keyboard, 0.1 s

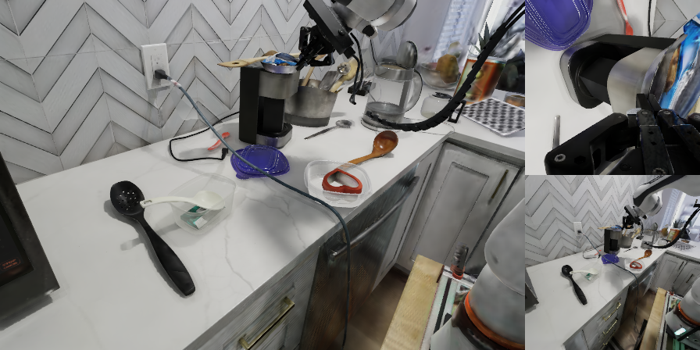R 114 185 883, -50 78 38, -61 -63 49, 3. Camera 462, 3 53 85, 100 -5 0

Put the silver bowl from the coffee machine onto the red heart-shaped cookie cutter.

> r1 x2
